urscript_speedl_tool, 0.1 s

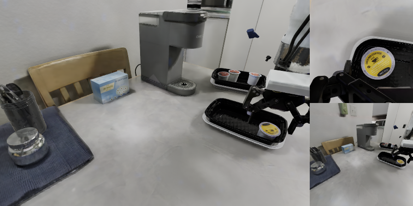R 302 301 358, 0 100 -1, -90 0 44, 88. Camera 357, 0 53 85, 100 0 0

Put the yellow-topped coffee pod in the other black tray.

speedl(in_tool([-0.001, -0.004, -0.001, 0.00, 0.00, 0.00]), a=5)
rq_move(0)
